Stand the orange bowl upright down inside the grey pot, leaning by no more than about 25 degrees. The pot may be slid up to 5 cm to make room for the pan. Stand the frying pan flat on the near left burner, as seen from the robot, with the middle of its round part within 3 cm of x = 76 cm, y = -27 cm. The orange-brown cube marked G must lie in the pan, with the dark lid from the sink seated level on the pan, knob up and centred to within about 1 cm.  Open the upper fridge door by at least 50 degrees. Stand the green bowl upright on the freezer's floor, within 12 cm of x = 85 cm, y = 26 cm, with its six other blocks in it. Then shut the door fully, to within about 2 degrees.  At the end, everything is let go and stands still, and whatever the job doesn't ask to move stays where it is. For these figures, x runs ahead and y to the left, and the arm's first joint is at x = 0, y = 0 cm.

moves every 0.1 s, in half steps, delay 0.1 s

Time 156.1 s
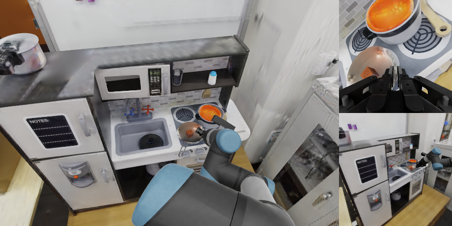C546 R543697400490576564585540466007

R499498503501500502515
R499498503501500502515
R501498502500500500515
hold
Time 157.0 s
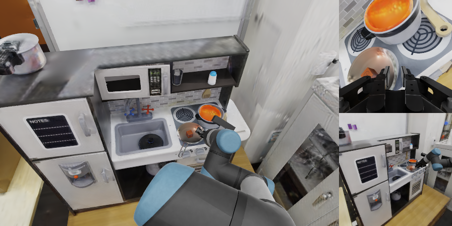C546 R543696400490576564585540466022

R474422487499490494505
R448422485499482485505
R399452491496466472513
R372480499496458463509
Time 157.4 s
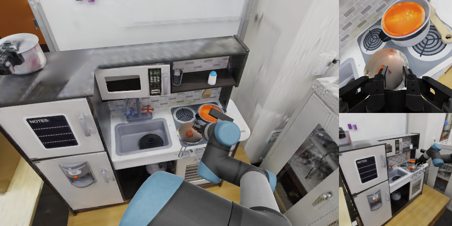C546 R535683398490577563591533474028

R350502504496450459517
R351500506496450459510
R352504504496456463516
R352506504496462468506
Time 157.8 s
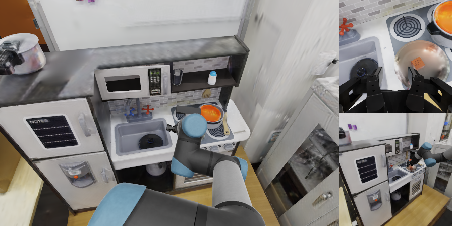C546 R508684399491582557600509503046

R359526500498478480506
R364540501500488491500
R404570512
R439590526
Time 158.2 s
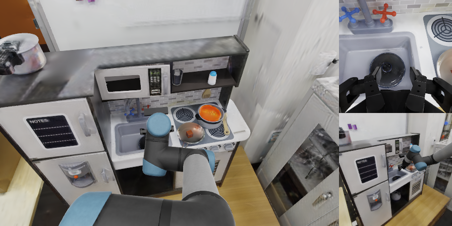C546 R484691400492583556599500514051

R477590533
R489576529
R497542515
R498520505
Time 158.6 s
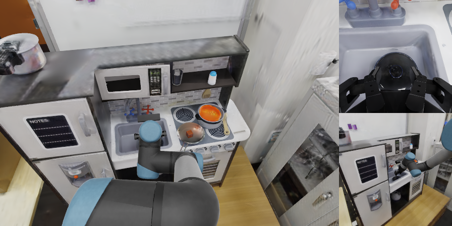C546 R481703405492583556599500514051

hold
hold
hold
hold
